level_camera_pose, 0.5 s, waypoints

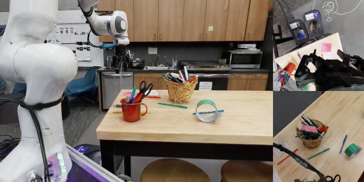R -93 169 1041, 0 100 -1, 47 1 88, 89. Camera 308, 0 27 96, 100 1 0
R477542510500600499547501588089

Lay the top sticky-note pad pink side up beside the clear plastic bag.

done
